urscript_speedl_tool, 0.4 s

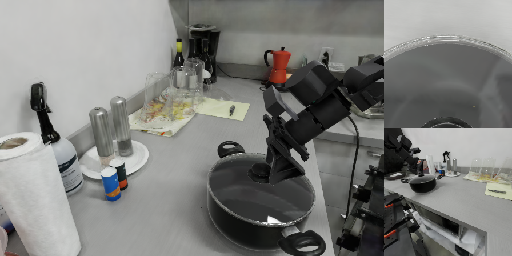R 186 343 432, -65 75 13, 19 0 98, 74. Camera 494, 0 48 88, 100 0 0

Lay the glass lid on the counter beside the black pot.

speedl(in_tool([-0.006, 0.000, 0.029, 0.00, 0.00, 0.00]), a=5)
rq_move(0)
